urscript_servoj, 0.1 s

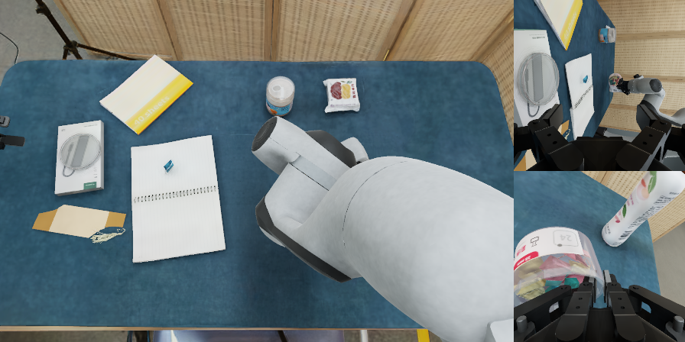R joints 25 22 -6 -126 -41 109 69, 445 -248 100, -19 -75 -63, -87 -17 47, 8. L joints 39 65 16 -55 -64 58 2, 551 536 158, 7 -96 -26, 2 -26 97, 85. Camera 234 -14 824, 37 3 -93, 7 -100 -1
servoj([0.4447, 0.3812, -0.1097, -2.2031, -0.7098, 1.8992, 1.2020]) # right
rq_move(231) # right
servoj([0.6810, 1.1384, 0.2809, -0.9539, -1.1196, 1.0146, 0.0428]) # left
rq_move(0) # left

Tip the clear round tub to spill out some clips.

servoj([0.4999, 0.4706, -0.1309, -2.1589, -0.8120, 1.8554, 1.3436]) # right
rq_move(255) # right
rq_move(1) # left
